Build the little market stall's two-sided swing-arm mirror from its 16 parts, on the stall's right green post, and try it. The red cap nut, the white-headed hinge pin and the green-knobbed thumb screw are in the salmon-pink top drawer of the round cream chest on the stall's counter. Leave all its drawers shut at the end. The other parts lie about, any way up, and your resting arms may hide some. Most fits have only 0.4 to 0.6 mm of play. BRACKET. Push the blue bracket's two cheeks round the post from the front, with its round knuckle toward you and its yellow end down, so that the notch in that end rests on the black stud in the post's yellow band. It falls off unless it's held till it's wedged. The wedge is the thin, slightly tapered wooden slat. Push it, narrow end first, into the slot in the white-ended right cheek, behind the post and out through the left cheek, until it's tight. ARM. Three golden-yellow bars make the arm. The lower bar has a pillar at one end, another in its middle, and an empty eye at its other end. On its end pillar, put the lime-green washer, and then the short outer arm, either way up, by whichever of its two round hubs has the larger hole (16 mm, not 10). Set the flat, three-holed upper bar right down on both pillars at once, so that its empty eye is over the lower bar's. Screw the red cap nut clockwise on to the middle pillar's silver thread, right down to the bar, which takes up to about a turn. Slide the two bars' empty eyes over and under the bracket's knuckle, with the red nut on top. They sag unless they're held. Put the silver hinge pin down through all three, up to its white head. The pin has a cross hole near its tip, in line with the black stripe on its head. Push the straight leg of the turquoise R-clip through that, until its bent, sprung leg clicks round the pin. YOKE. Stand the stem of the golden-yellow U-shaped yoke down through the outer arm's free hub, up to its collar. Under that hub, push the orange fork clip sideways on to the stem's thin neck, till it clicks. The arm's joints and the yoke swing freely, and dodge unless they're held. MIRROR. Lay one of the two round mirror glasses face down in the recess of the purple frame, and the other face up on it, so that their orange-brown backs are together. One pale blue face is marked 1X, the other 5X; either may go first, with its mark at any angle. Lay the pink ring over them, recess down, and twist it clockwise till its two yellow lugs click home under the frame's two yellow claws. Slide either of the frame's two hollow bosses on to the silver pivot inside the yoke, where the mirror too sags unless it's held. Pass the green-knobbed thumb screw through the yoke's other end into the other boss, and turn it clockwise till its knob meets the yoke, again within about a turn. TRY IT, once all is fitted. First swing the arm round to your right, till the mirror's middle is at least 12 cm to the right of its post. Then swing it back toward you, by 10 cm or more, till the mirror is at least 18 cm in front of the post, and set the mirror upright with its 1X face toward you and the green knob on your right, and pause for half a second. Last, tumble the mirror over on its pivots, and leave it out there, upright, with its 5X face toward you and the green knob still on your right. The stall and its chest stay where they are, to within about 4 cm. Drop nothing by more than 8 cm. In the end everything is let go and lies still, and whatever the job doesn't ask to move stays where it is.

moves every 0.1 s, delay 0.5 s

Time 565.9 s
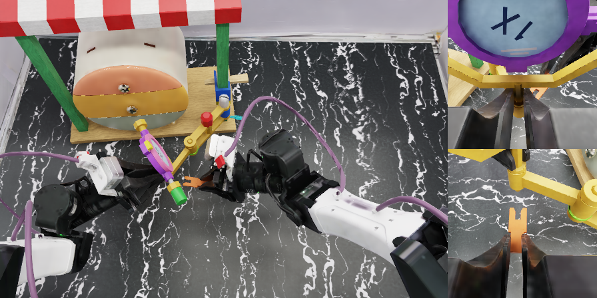C564 R490686325407532516515495599013 L474675326587492549549500413011

L500498500
L500498500
L500498500
L500498500
hold
hold
hold
L500498500
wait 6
R497501499500500502490
R494502498500501504490 L500499500
R492502499500501504490 L500500500
R492505499 L499500499
R494510500497502500490
R495513502497502499490
R495514502497502498490
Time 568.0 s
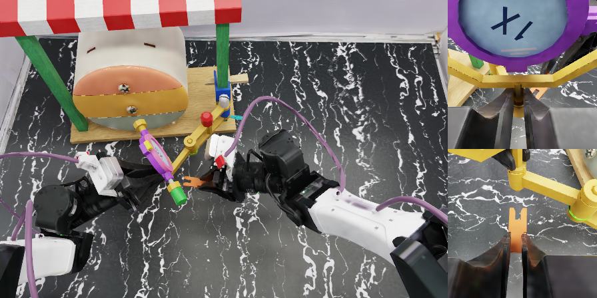C564 R489685325406530516515495599013 L474674326587491549550500413011

R494512503497502499490
R494509504498502499490
R494507505
R495505506
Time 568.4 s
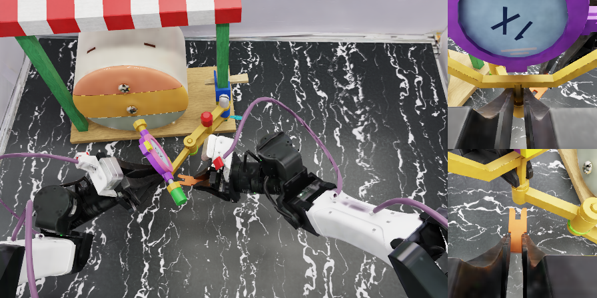C564 R487684324405527516514494599013 L474674326587491549550501413011

R496504506
R497505505
R497506505
R498505504
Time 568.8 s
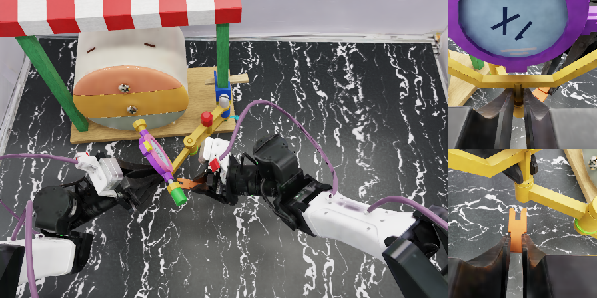C564 R486686324405528515515495599013 L474674326586491550550501413011

R499503502
hold
R499498501
hold
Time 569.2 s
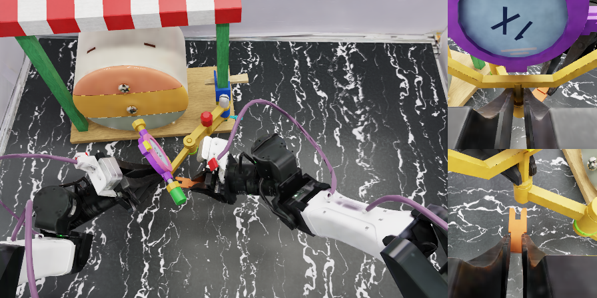C564 R486686325406529516515495599013 L474674326586491550550501413011

hold
hold
hold
hold
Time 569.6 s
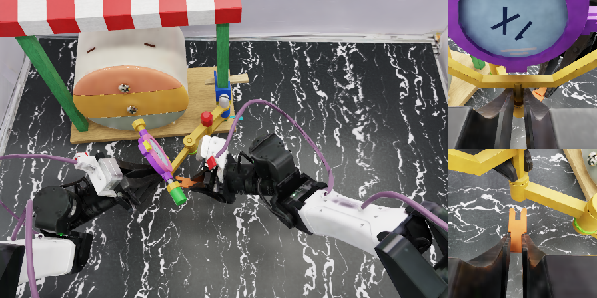C564 R485687325406529517516496599013 L474674326586491550550501413011

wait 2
R498499500
R497498500
R495498500 L501501500
R495499500
R497500500
R499499500
R500497500 L501501500
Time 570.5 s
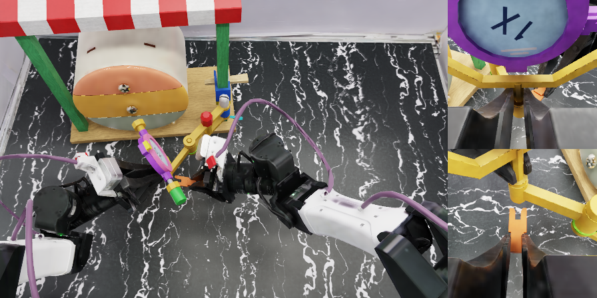C564 R485686325406528517516495599013 L474674326586491550550501413011

R500496500
R500496500
R501496499
R501497499
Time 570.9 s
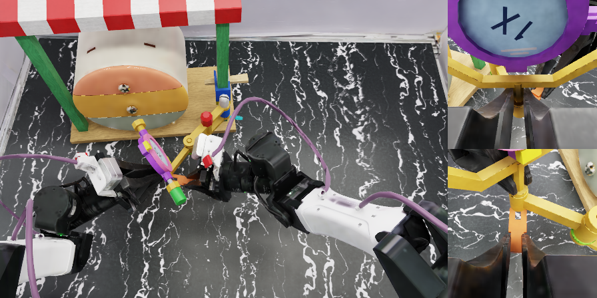C564 R483685326405528517516495599013 L474674326586491550550501413011

R501496499
R501497499
R501497499
R501497499
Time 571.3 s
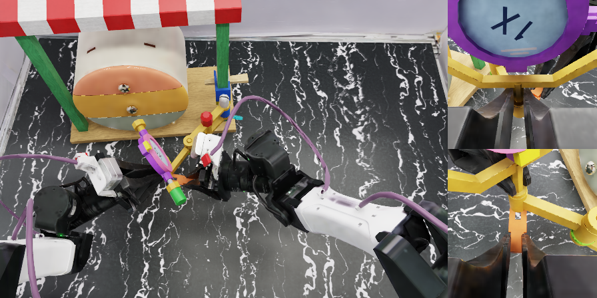C564 R483685326406529517516495599013 L474674326586490550550501413011

R501497499
R501497499
R501497500
R501496500
R500496500
R500496500
R500497500
R500497501
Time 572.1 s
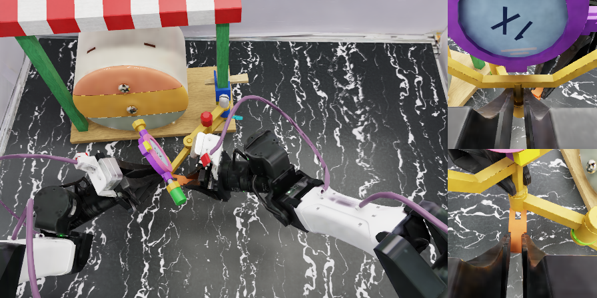C564 R483686326406529516516496599013 L474674326586491550550501413011

R499498501
R499498501
R499497501
R499498501
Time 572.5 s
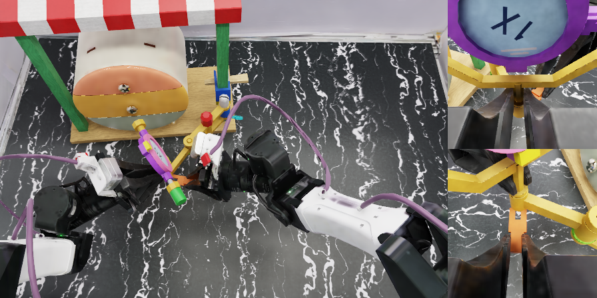C564 R483685325406530517516496599013 L474674326586491550550501413011

R499498500
R499498500
R499498501
R499498501
R499498501
R499498501
R498498501
R496498502
R495498502
R493498503
R491498503
R490498503
R490498503
R491498503
R492498503
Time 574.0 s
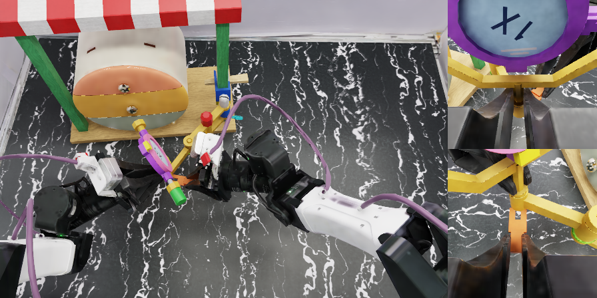C564 R483685325406530517516497599013 L474674326586491550550501413011

R493498503
R493498503
R494498502
R496498501
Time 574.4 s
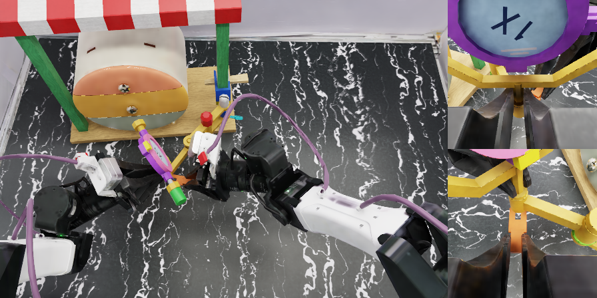C564 R483685326406531517517497599013 L474674326586491550550501413011

R498498501
R499498501
R499498501
R500498500
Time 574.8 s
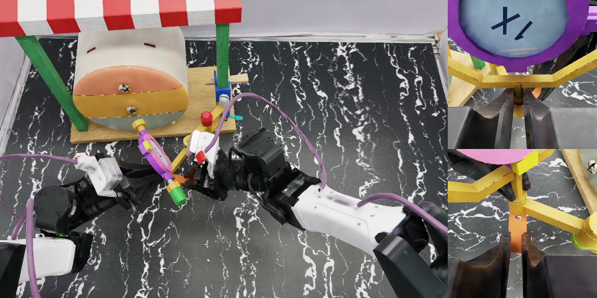C564 R481685326406531517517497599013 L474674326586491550550501413011

R500498500
R500498500
R500498500
R500498500
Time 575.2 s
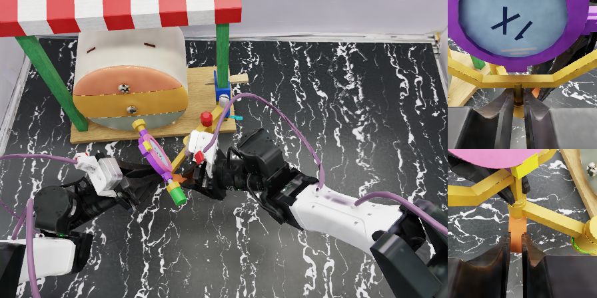C564 R481685326406530517516497599013 L474674326586491550550501413011

R500498500
R500498500
R500498500
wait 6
R499499500
R498500500
R497501500
R496501501
R495501501
R494501501 L500500500
R493501501
R492501501 L500499500
R493501501
R494500500
R495500500
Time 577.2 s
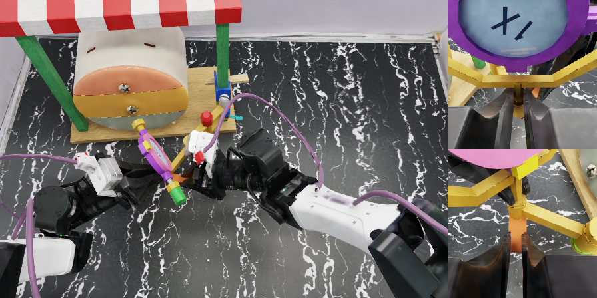C564 R480685326406529517516496599013 L473674326586491550550501414011

R495501500
R496501500
R497501500
hold
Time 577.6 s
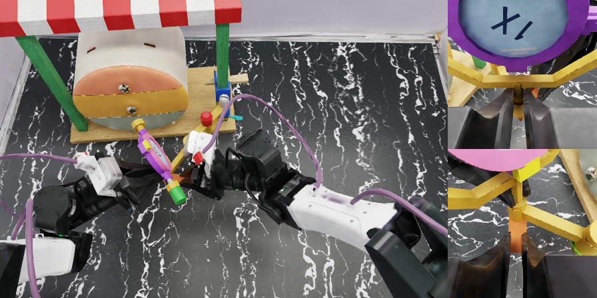C564 R480685327406528517516495599013 L473674326586491550550501414011

hold
hold
hold
L501499499
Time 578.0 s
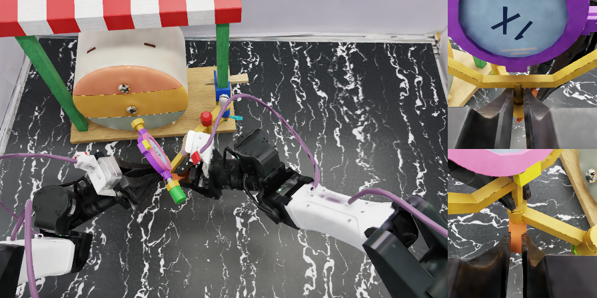C564 R479685327406529517516495599013 L473674326586491551551501414011

L502499499
R498502499 L502499499
R497502499 L503499499
R496503500 L503498498
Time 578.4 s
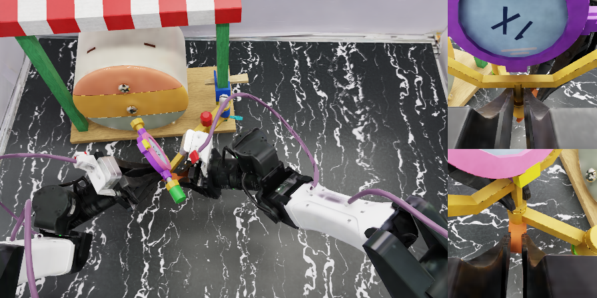C564 R478685327406529517517496598013 L473674327585491551551501414011

R497502499 L504498498
R498502499 L504498497
R499502498 L505498497
R499502498 L505498497
R499503498 L505498497
R499503498 L505498497
R499503498 L505498497
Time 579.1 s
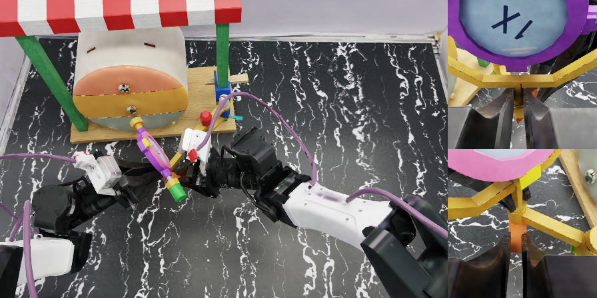C564 R478685328406529517517496598013 L472674327585491552553501415011

R499502498 L505498497
R500503498 L504498497
R502503498 L504498497
R503503498 L504498497
R505504497 L503497497
R505504497 L503498497
R505504497 L503497497
R505504497 L503497497
R505504497 L503497497
R505504497 L503498497
R505504497 L503498497
R505504497 L503498497
R504504497 L503498497
R504504498 L503498497
R504503498 L503498497
R504504498 L503498497
R503503498 L502498498
R503503498 L502498498
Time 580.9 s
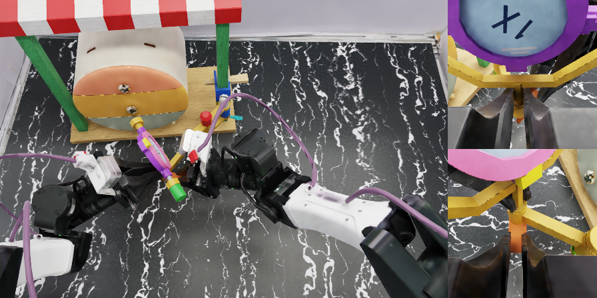C564 R478685327406528518517495598013 L472674327585491552552501415011

R502503499 L502498498
R502504499 L501498499
R502503499 L501498499
R502503499 L501498499
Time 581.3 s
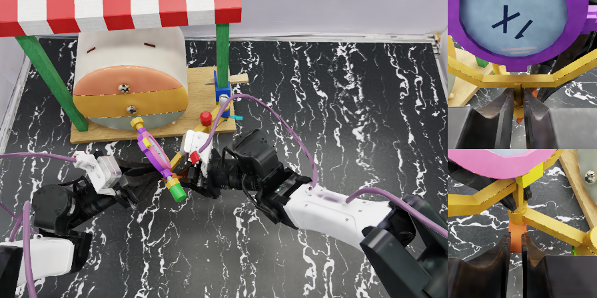C564 R478685327405528517516495599013 L473674327585491552552500414011

R501503500 L501498499
R501503500 L500498499
R500503500
R500503500
R501503500
